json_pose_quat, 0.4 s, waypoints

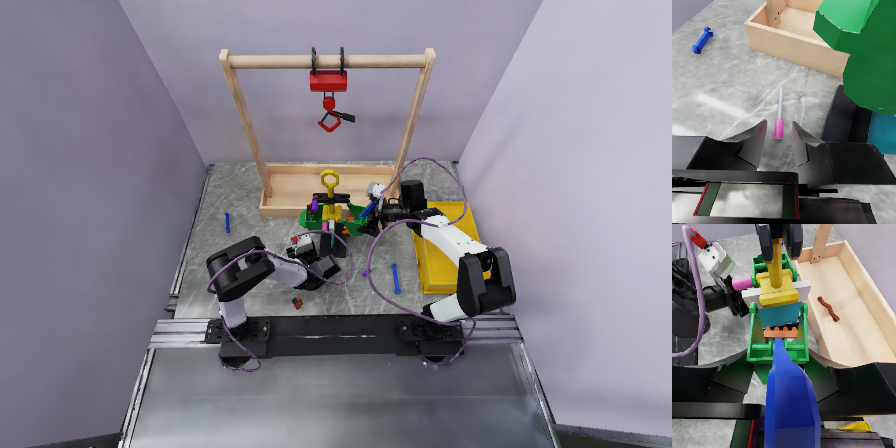R 317 -94 179, 24 89 -38, 96 -26 0, 70. L 273 128 43, 88 36 -30, 37 -93 0, 43. Camera -184 0 968, 53 -1 -85, -1 -100 0
{"right": {"position": [0.317, -0.094, 0.179], "rotation": [0.338, -0.660, -0.505, -0.442], "gripper": 0.070}, "left": {"position": [0.273, 0.128, 0.043], "rotation": [0.115, -0.792, -0.152, -0.580], "gripper": 0.043}}

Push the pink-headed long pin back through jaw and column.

{"right": {"position": [0.324, -0.083, 0.170], "rotation": [0.338, -0.662, -0.503, -0.442], "gripper": 0.029}, "left": {"position": [0.271, 0.129, 0.019], "rotation": [0.112, -0.797, -0.156, -0.573]}}
